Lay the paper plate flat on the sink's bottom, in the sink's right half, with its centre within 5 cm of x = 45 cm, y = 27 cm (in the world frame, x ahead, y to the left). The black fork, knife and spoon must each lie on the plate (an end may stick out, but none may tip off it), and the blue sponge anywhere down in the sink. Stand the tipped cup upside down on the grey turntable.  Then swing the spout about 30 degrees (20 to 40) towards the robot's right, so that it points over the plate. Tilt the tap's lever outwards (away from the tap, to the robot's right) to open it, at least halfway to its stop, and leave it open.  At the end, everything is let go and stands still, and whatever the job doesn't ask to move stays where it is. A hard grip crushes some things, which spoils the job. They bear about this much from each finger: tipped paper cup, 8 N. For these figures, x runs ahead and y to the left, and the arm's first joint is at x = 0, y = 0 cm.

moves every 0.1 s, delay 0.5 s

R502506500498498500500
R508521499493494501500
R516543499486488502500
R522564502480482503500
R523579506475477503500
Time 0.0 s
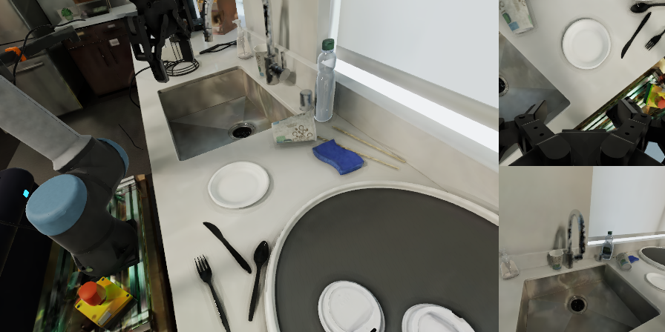C543 R458544359497600501467500406085

R519586511471474502500
R513586515469472499500
R505580519470472497500
R497569519472473495500
R492555517476476495500
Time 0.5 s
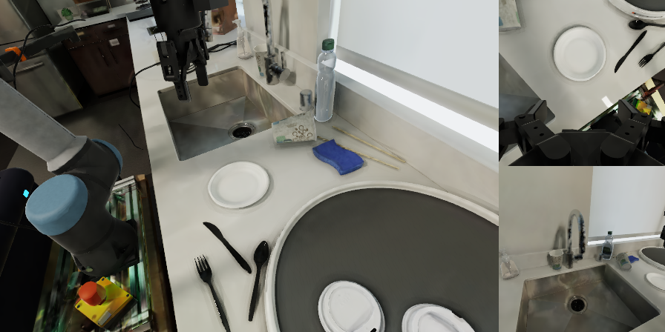C543 R465564359496598478486478403085

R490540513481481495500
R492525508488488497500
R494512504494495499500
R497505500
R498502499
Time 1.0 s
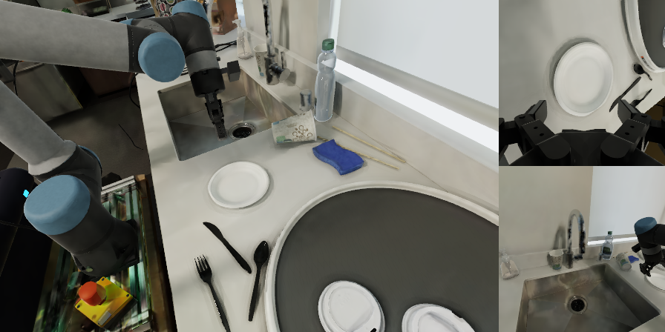C543 R468597367519578440521437425085

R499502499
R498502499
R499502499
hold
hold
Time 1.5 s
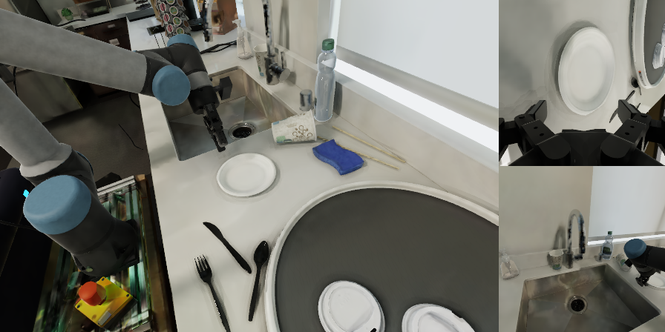C543 R467602369528571435526429434085

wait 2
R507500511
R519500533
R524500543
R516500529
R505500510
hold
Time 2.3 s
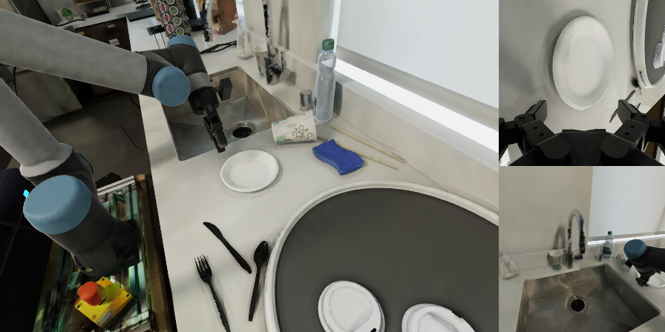C543 R467603369527570434527429435085

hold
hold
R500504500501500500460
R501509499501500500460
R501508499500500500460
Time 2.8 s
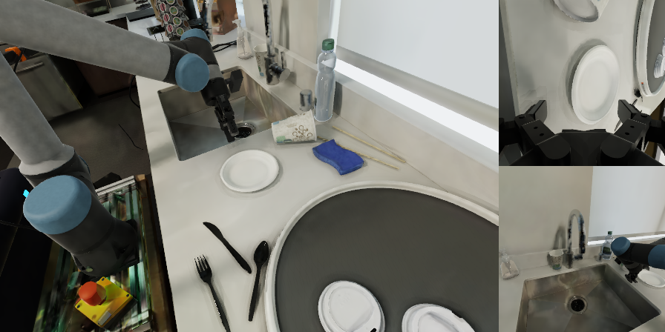C543 R473603380527570434527429435085

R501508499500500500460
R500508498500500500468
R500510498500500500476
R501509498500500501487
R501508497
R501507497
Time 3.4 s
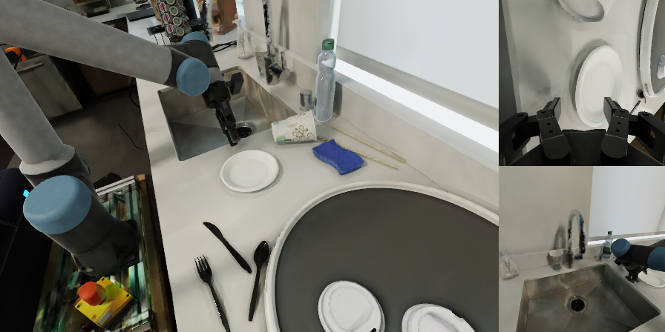C543 R473605380527571435527429435044

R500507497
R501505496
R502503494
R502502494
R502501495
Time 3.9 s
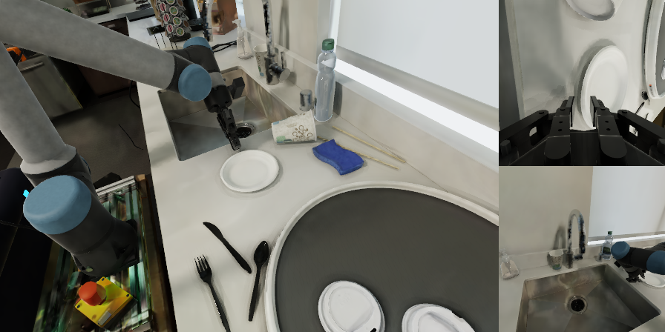C543 R474609379527571435527430434020

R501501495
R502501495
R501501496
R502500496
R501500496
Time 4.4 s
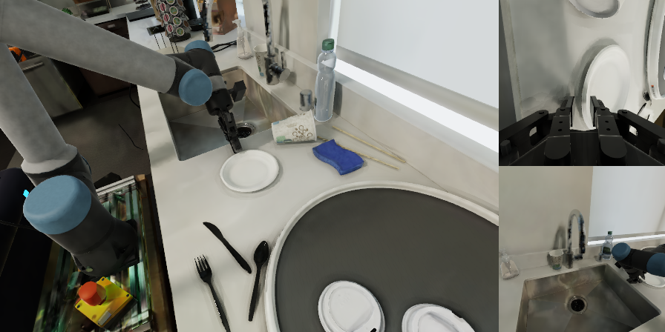C543 R474610378527571435527430434020

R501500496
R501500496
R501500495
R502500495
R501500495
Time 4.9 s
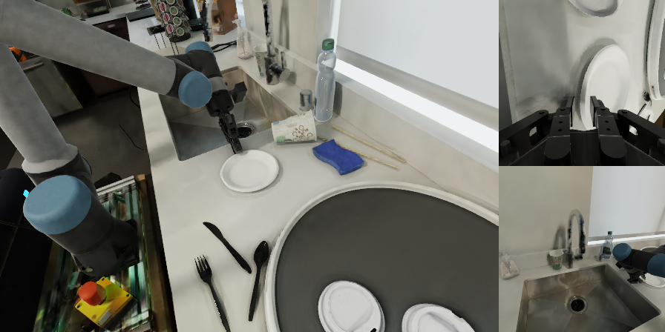C543 R475611377527571435527430434020

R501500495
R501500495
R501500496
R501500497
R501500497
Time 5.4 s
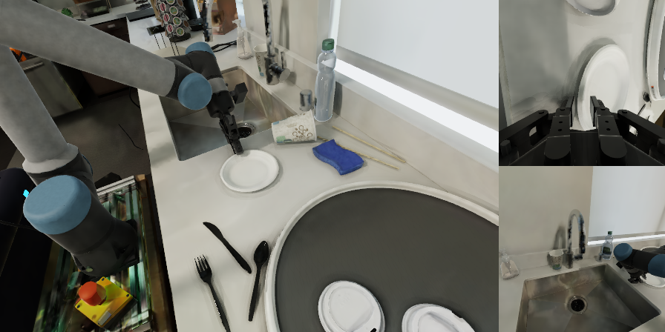C543 R475611376527571435527430434020

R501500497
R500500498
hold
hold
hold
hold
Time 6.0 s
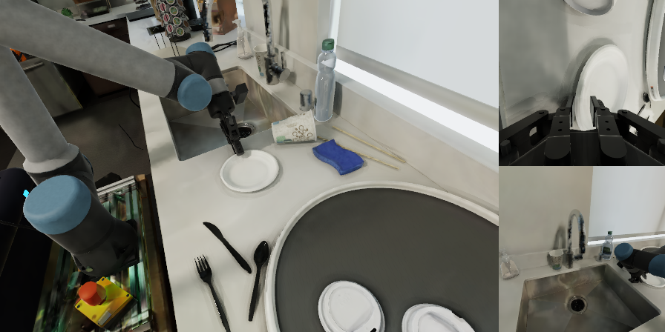C543 R476611375527571435527430434020

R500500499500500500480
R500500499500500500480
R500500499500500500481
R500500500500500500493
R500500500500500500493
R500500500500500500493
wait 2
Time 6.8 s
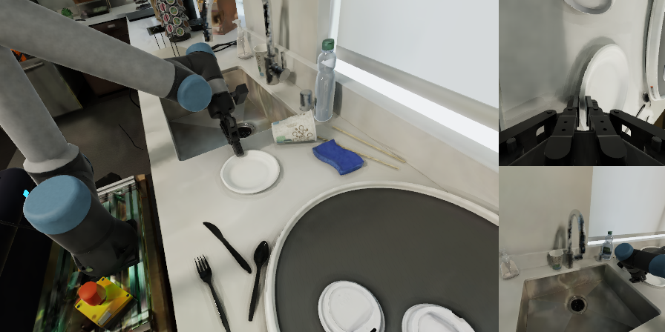C543 R475611374527571435527430434007

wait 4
R497487503
R495475505
R483465518500496499493
R473465528500492499493
R463465537500489499494
R463466538500490500494
R462466539500490500494
R463466539501490500494
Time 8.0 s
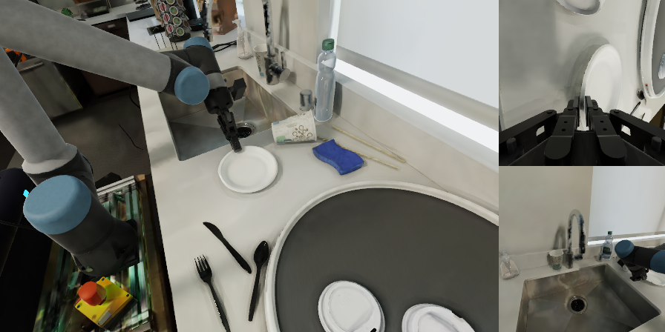C543 R473604376527571435528429435006

R462465539501490499494
R462466539501490499494
R465468536500491500494
R468471532500492500494
R481482520501496500494
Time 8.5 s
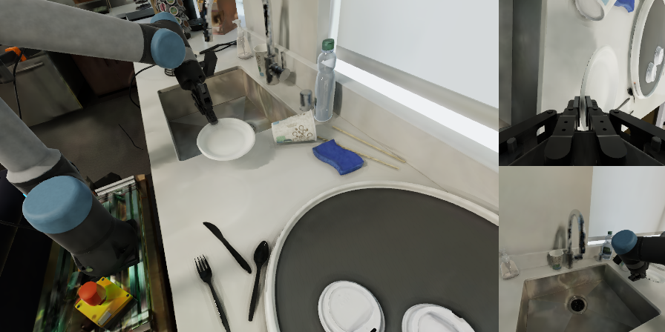C543 R457589392537571440538429441006

R491492510
R499500502
hold
hold
hold
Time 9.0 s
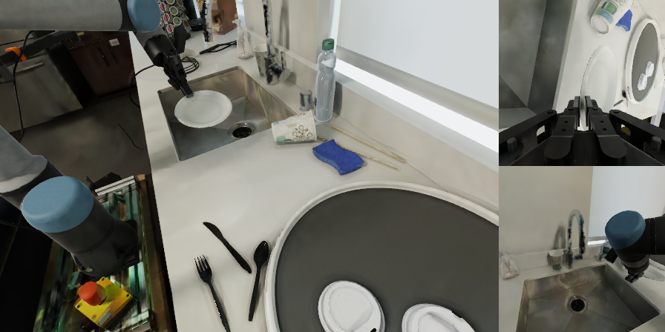C543 R442576407545570445545429446006

hold
R502504506
R506517518
R511536535
R513557550
R514576559
R511592561
R507604559
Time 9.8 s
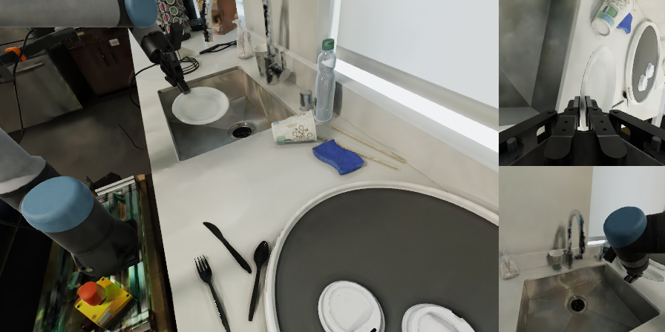C543 R443578409545571446545430445006

R502609552
R498607542
R495596530
R493577520
R494550511
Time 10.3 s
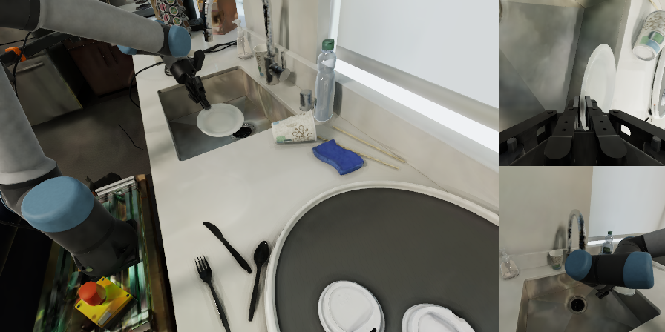C543 R449612434545571446545430445006

R497523505
R499507501499500500493
R499502500499500500493
R499502500500500500493
hold
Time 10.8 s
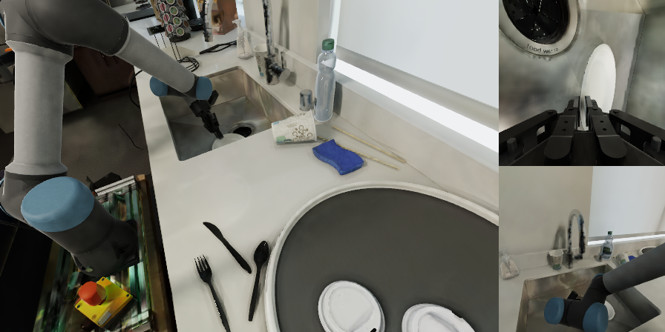C543 R447651447545571446545430445007

hold
hold
hold
R500501499499500500515
R500501499499500500515
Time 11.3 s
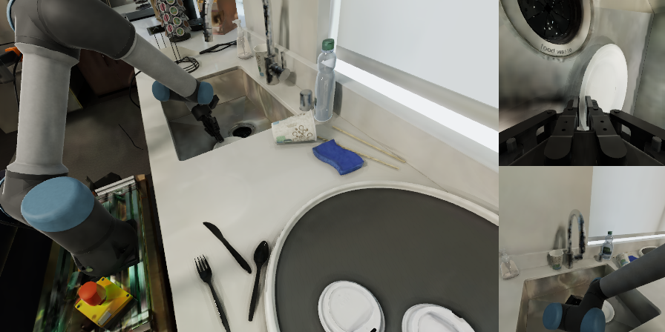C543 R447653448545571446545429445007

R500501500500500500515
R500500501500500500506
hold
hold
hold
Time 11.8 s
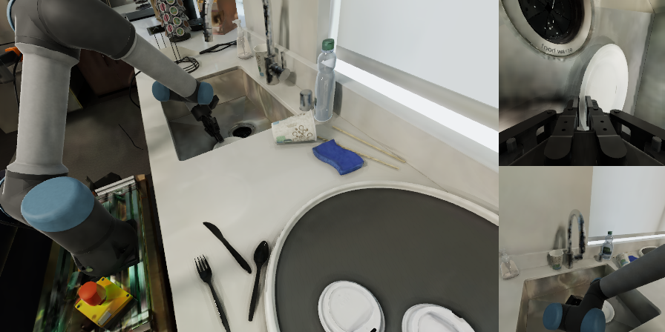C543 R447653448545570445545429446017

hold
hold
hold
hold
hold
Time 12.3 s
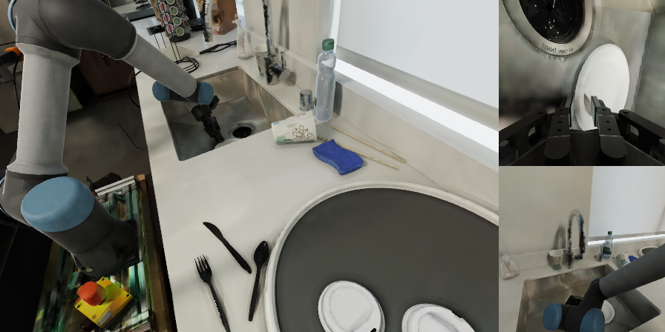C543 R447653448545570445545429446022

hold
R495491506
R490483512
R488476510502501500500
R491475503503503500500
R498470479506510499500
R503466460508515499500
R508462446510519498500
R509462446510518498500
R509462445510519498500
R509463445510519498500
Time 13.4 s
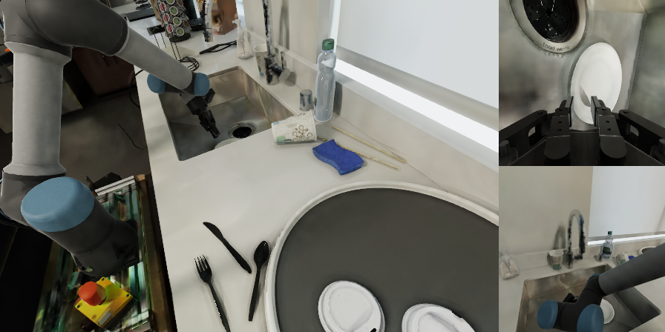C543 R443644449543572445542430442022

R509463445511519498500
R509463445510519498500
R508463444510518499500
R508463445510519499500
R508464444510519498500
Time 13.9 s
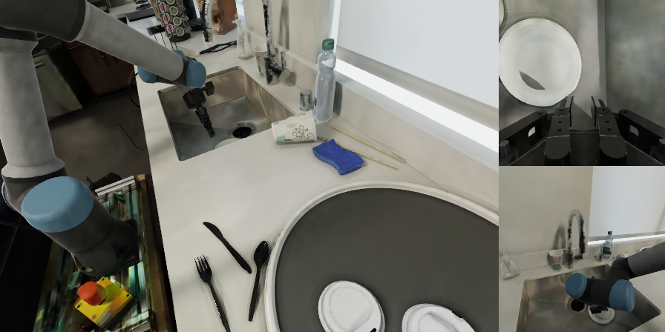C543 R446627425529579446521440423022

R509464445510519498500
R508464444510519498500
R508464445510518499500
R508464445510519499500
R508464445510518499500
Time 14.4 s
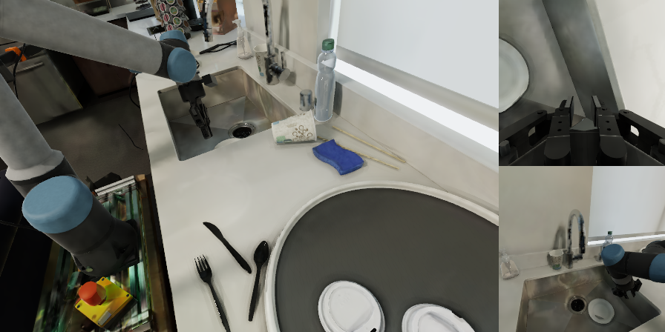C543 R449611400517586452495452412022

R508464445510519498500
R507465445510518498500
R507465445510519498500
R508464445510519498500
R509463446510519498500
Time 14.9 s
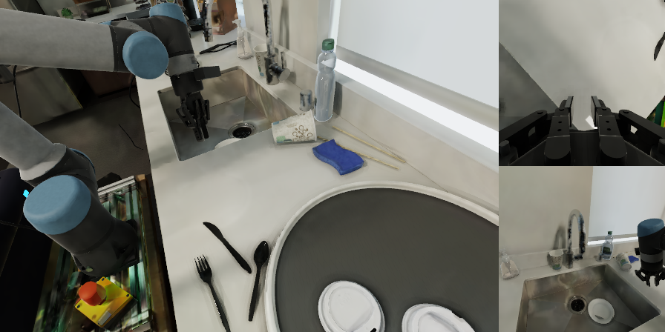C543 R453594376507593463468467411022

R509463446510518498500
R508465450509517498500
R507468454508516498500
R505481473505509499500
R502491488503504499500
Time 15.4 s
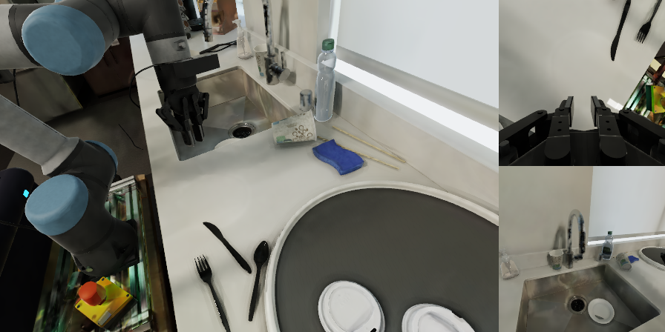C543 R456578351501597476442481421022

hold
hold
hold
hold
R503503494
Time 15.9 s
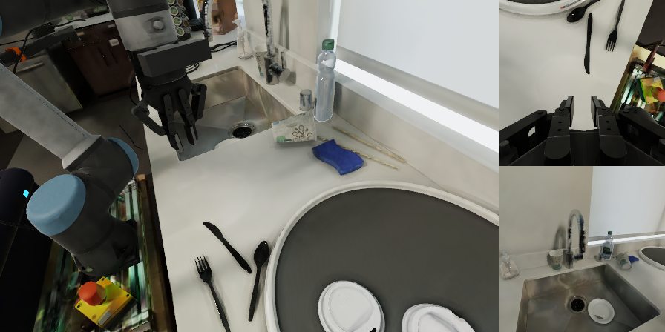C543 R459567335499599487428490431022

R512513481501503501500
R522528461503506501500
R527543441505509501500
R525552426507511500500
R517557418507511500500
R507556417506511499500
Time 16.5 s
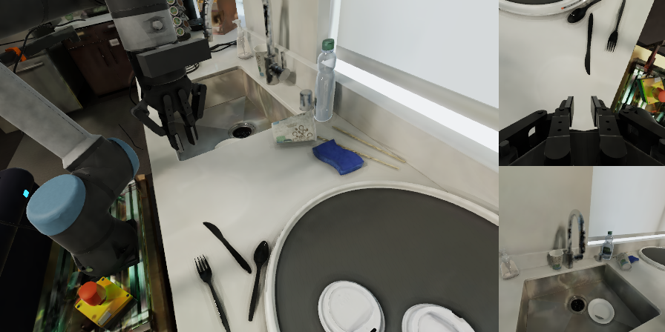C543 R460568333500599487427491432022

R497552424505510498500
R491542440504509498500
R491528462503506499500
R495513484
R499504496
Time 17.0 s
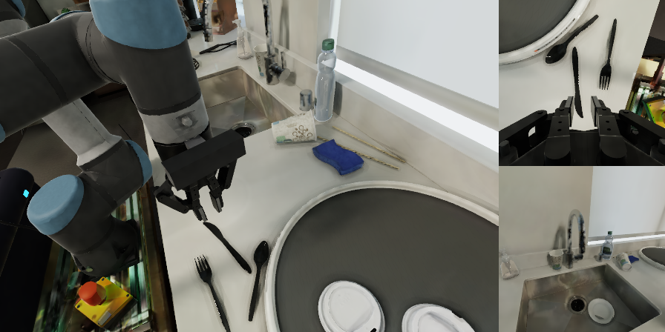C543 R469590300498600496417496444022

hold
hold
hold
hold
R500513500
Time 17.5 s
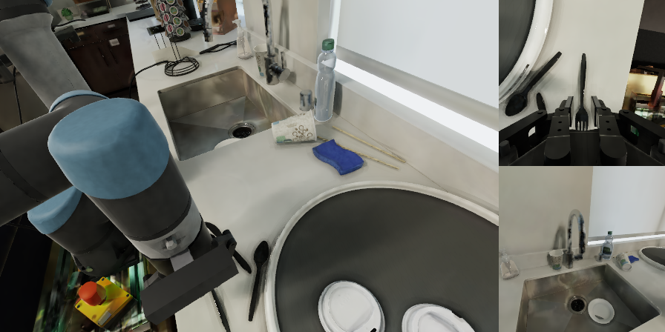C543 R466601284500600500413500451022

R500534499
R499542500
R499527500
R499508501
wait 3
R500500500500500500478
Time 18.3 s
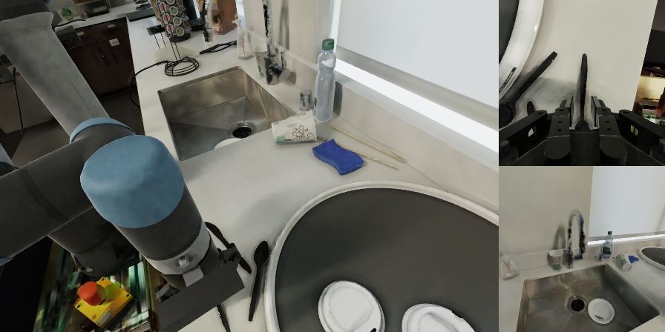C543 R466612284500600500413500451022

R500500500500500500478
R500500500500500500479
R500500500500500500494
R500500500500500500493
R500500500500500500493
hold
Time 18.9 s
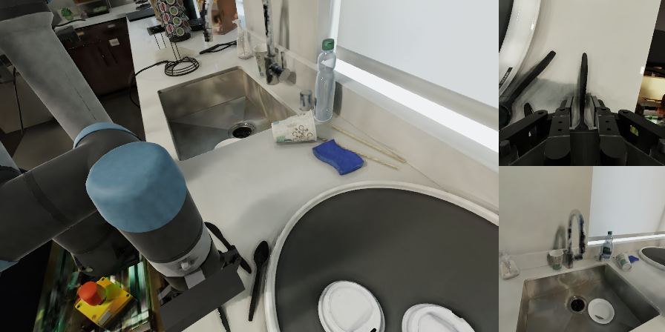C543 R466612284500600500413500451006

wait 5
R499486504
R499473507
R499463521500494500493
R499465533500487500493
R498464547500482500493
R498463551500482499493
R498461554500482499493
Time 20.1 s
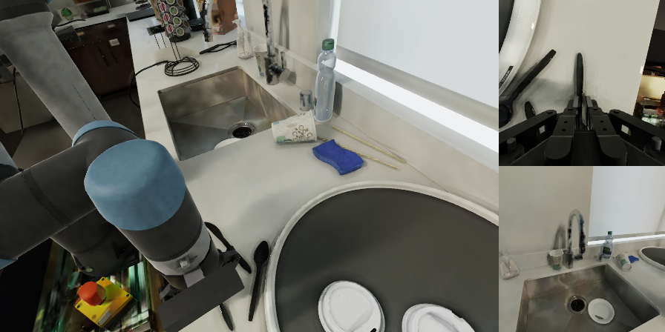C543 R466608285500600500413500451007

R498461554499481499493
R498461555499481500493
R498461555499481500493
R498461555500481500493
R498461554500481499493
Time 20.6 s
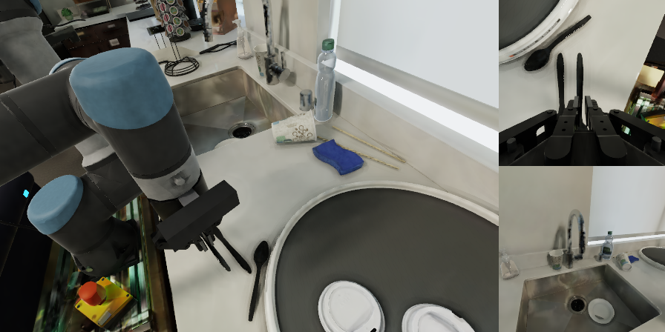C543 R465592304500600501426500432007

R497461554500481499493
R497461555500482500493
R497461555500482500493
R498461555500482500493
R497464550500483499493
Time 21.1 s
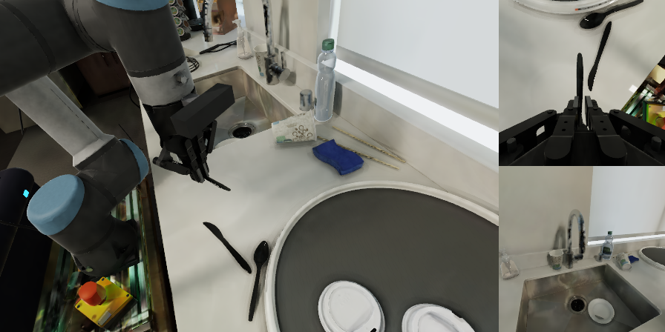C543 R464575329499600500450500414007

R498467547500484500493
R498481528500490500493
R500491513500496500493
hold
hold
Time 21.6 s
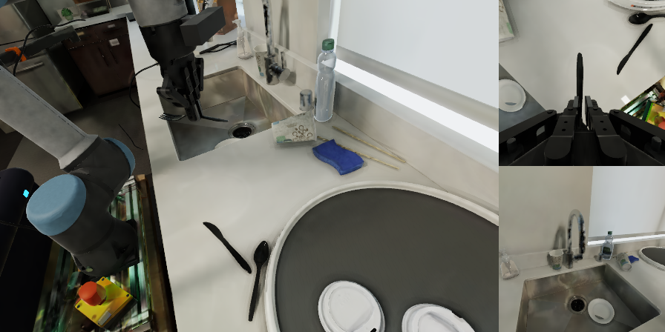C543 R463558353500600500476500403007

hold
R504502503500499500493
R513512511500497500493
R526526524500494500493
R536542539500492500493
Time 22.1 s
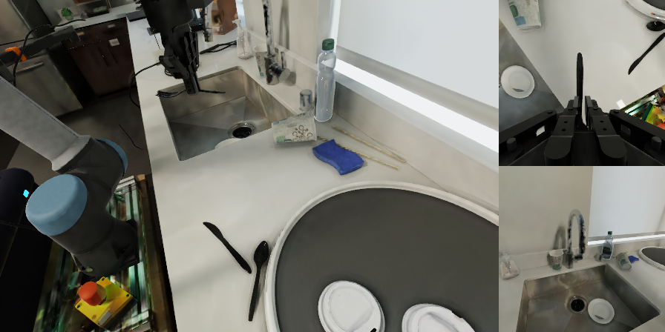C543 R462554360500600500483500401007

R540558554500490500493
R537573568500488500493
R528586580500486500493
R515596589499486500493
R499603593499485500493
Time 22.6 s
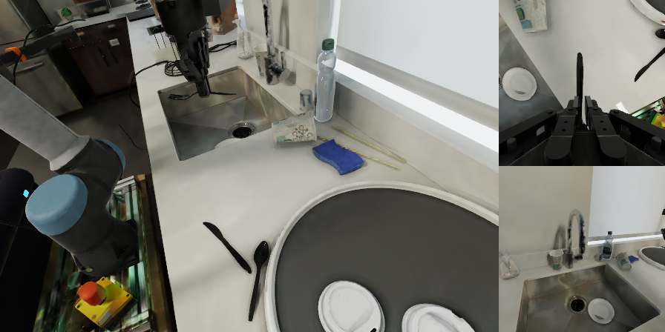C543 R470561367500600500489500401007

R483606591499485501493
R468605584500486501493
R457600574500487501493
R451589561500489500493
R451575546500490500493
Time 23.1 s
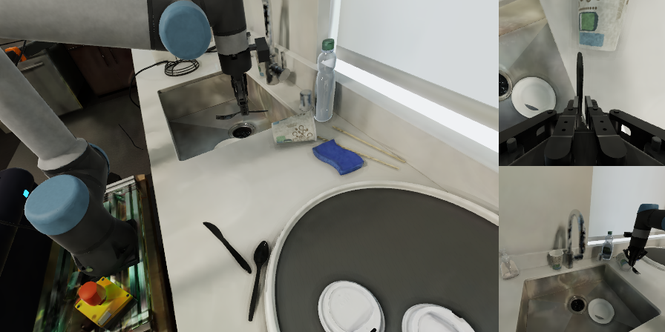C543 R482599403501600500510500400007

R459557531500493500493
R472536518500495500493
R487516507
R495505501
R499502499
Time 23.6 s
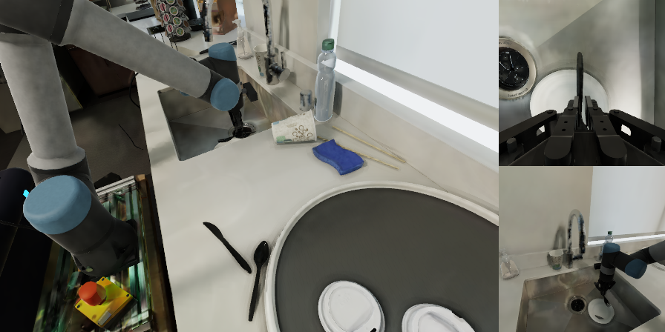C543 R466641435500600500529500404007

R499502499
R499501499
hold
hold
hold
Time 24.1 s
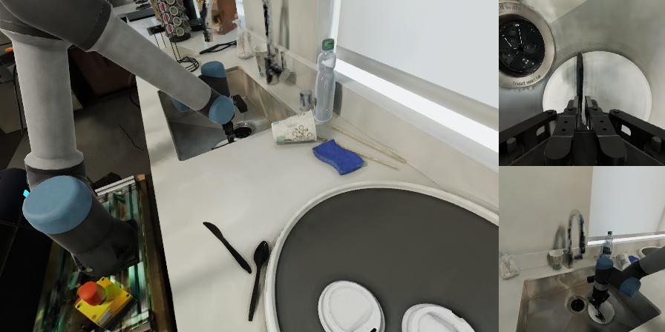C543 R459650440500600500533500406007

R500489499499500500515
R500478499499500500515
R501462491500501500515
R502454484501503500505
R504450474501505500500
R505452469500506500500
R505454466500506500500
R505454465500505500500
R504454465500505500500
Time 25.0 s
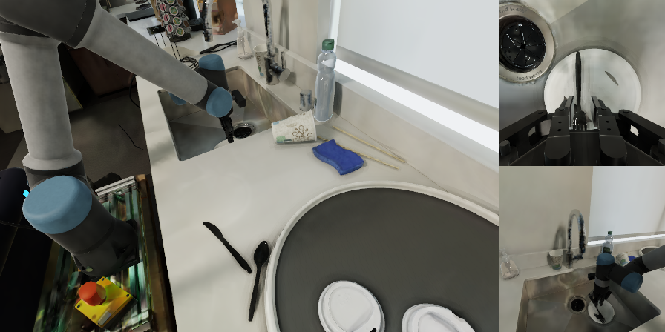C543 R459640437500600500532500405022

R504454465500506500500
R504458468501506499500
R504462471501505499500
R503477483
R502489493
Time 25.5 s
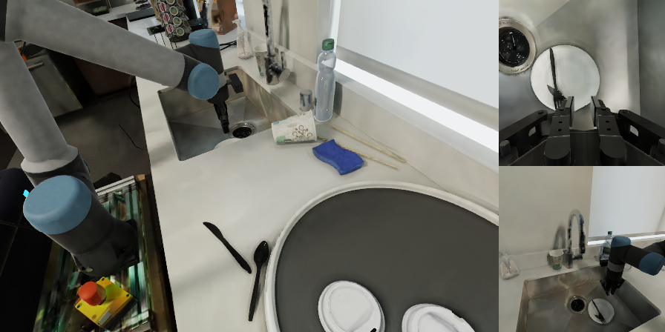C543 R460619422499600500524500403022

R502498500
R502498500
hold
hold
R503499496500501500500
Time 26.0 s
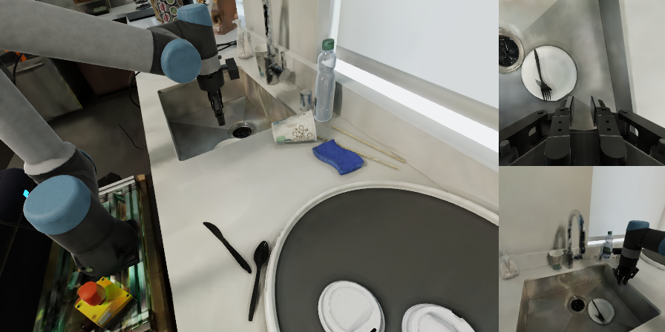C543 R461606412500600500518500402022

R510498486500504500500
R520497470500509500500
R529497453500513500500
R533496438500517501500
R534496425500521501500
R532496414500524500500
R527497405500526500500
R519496400500527500500
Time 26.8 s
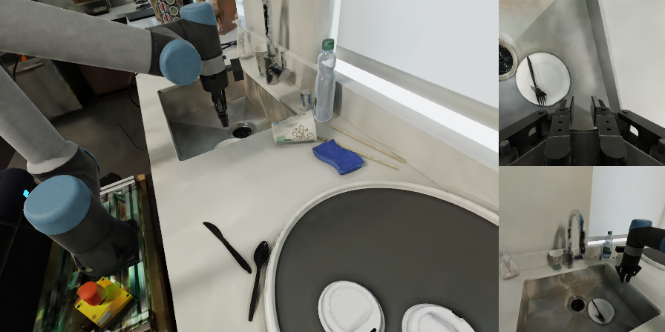C543 R467605403500600500509500400022

R510497399500527501500
R501497402500527500500
R493499407500526501500
R486499415500525500500
R481500424500523501500
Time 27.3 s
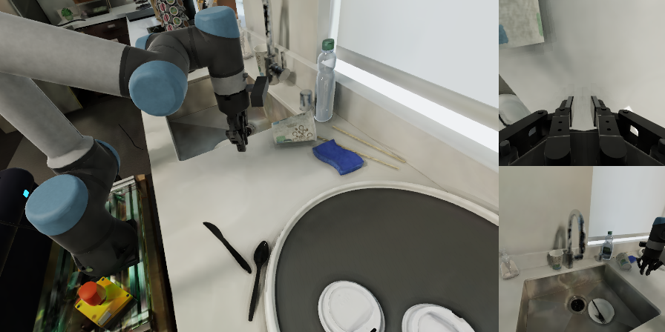C543 R481602364500600500472500404022

R479500436500520500500
R480501449500517501500
R483501463500512500500
R488502478500508500500
R494502491500503500500
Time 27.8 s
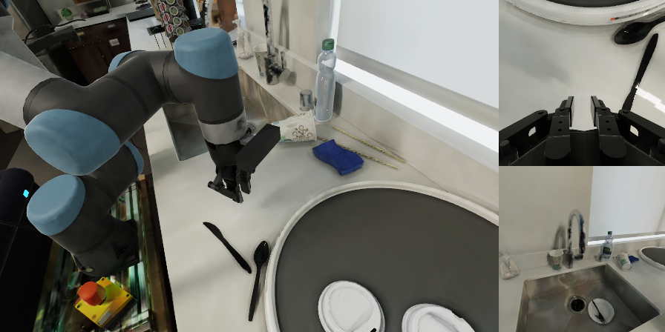C543 R478601323500600500437500423022

R498502498
hold
hold
hold
R500513500
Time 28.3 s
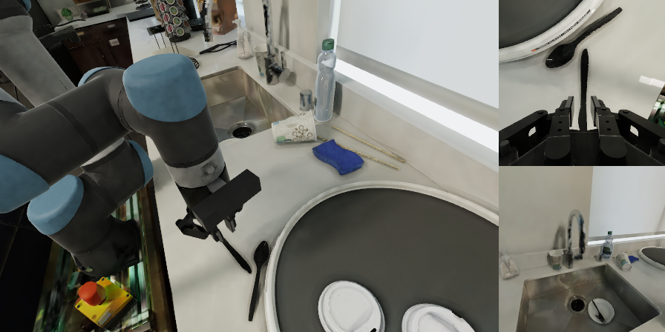C543 R471601307501600500424500435022

R499536500
R499546501
R498531501
R499510501
hold
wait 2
